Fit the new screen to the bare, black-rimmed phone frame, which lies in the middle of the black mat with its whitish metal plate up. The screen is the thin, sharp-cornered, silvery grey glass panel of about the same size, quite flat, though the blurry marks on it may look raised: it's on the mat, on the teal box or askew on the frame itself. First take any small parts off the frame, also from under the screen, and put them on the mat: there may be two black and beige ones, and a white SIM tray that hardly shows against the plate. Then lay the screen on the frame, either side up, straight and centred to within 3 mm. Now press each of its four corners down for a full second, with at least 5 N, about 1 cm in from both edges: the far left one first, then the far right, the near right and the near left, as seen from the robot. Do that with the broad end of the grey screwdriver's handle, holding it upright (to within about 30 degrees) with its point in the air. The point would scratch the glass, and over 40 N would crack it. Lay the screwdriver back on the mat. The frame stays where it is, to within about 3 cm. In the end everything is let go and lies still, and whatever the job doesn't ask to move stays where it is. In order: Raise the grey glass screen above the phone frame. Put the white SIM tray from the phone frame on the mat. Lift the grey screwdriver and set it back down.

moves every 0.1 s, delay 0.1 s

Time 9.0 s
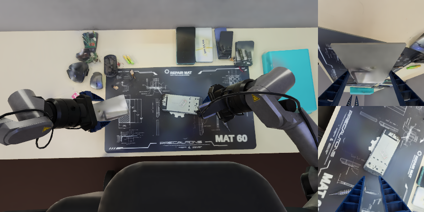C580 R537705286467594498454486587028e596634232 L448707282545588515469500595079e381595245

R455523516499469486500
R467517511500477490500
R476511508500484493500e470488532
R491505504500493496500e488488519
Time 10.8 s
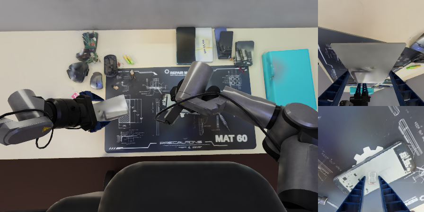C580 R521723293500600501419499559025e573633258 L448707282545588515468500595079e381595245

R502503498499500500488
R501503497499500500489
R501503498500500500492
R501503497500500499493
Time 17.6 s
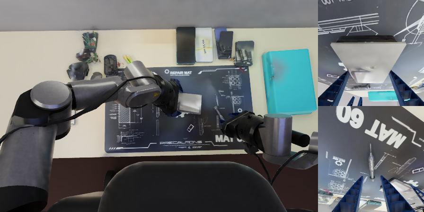C580 R559715278483594531412499452036e612599237 L520723293546589496510500600079e436626269

hold
hold
L499501499500501500500
L498501498
L498501499
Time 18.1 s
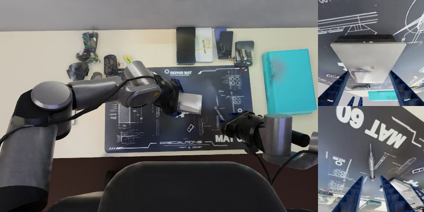C580 R559715278483594531412499452036e612599237 L520723293546589495510500599079e437626269

L498501499
L498501499
L498501499
L498501499
L498501499
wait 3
L499501500500501501520
L499501500500501501520
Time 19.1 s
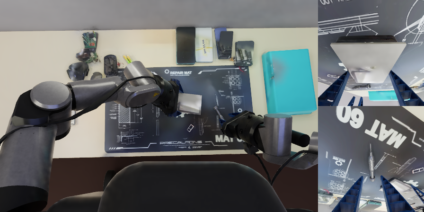C580 R559715278483594531412499452036e612599237 L519724293545589495511500599085e436626269

L502499501500500500513
L504498501
L503498501
L502498502
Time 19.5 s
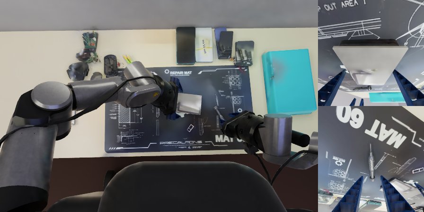C580 R559715278483594531412499452036e612599237 L519724293545589495511501599098e436626269

L501498502
L499484501
L497470500
L476465497501497500500
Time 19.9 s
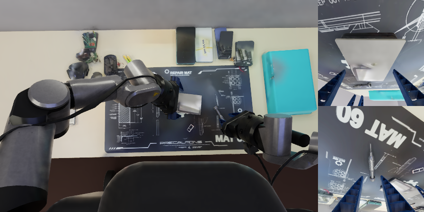C580 R559715278483594531412499452036e612599237 L519720293545589494511501599098e434624270

L456467493501493500500
L441479490500492500500
L439487489500492500500e438488479
L435493487499490501500e440492470
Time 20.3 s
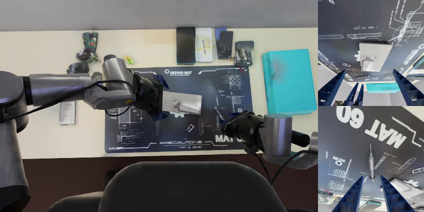C580 R559715278483594531412499452036e612599237 L502708291546589500501500600098e414613269

L437492487499489500500
L437492488500490500500
L437492487500490500500
L437493486499490500500
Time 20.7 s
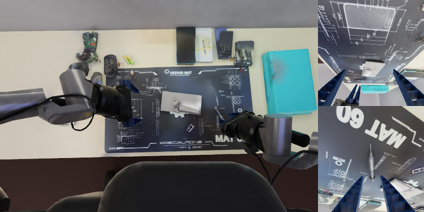C580 R559715278483594531412499452036e612599237 L476704286545589507486500599098e393607257

L436494486499490500500
L436493487499489500500e469475456
L436493486499489501500e475475456
L440493487499489501500
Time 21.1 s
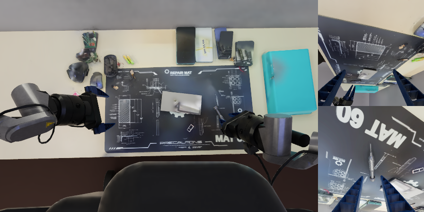C580 R559715278483594531412499452036e612599237 L450701282544589513473500596098e379596241

L443493488500490500500
L457495491500493500500
L466498494499493501500
L484498498500497500500
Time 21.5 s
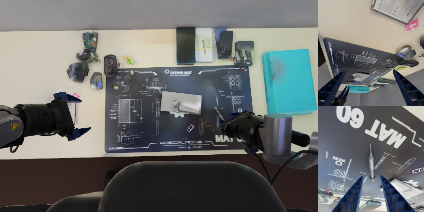C580 R559715278483594531412499452036e612599237 L431698278543589517462500592098e374587229

L493500499
hold
hold
hold
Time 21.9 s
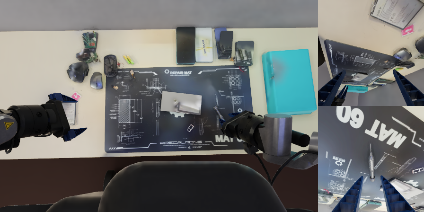C580 R559715278483594531412499452036e612600237 L428698277542589518461500592098e374586227

hold
R500510500500499500500
R500519500500497500500
R499523497
R499522496
R499515496
